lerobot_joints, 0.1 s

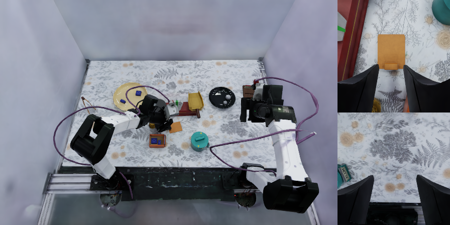R joints -7 60 59 -54 -4 -4, 243 -323 191, 57 0 -82, -1 -100 -1, 69. L joints -33 95 48 -2 33 32, 278 37 59, 17 -75 -64, -98 -22 0, 40. Camera -174 26 968, 50 1 -87, -1 -100 -2
{"right_j1.pos": -6.6, "right_j2.pos": 60.0, "right_j3.pos": 58.6, "right_j4.pos": -54.1, "right_j5.pos": -4.4, "right_j6.pos": -4.2, "right_grip.pos": 75, "left_j1.pos": -32.9, "left_j2.pos": 94.9, "left_j3.pos": 47.5, "left_j4.pos": -2.1, "left_j5.pos": 32.9, "left_j6.pos": 32.4, "left_grip.pos": 43}

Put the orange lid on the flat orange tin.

{"right_j1.pos": -6.6, "right_j2.pos": 60.0, "right_j3.pos": 58.6, "right_j4.pos": -54.1, "right_j5.pos": -4.4, "right_j6.pos": -4.2, "right_grip.pos": 75, "left_j1.pos": -32.8, "left_j2.pos": 97.6, "left_j3.pos": 45.9, "left_j4.pos": 1.8, "left_j5.pos": 32.6, "left_j6.pos": 32.4, "left_grip.pos": 45}
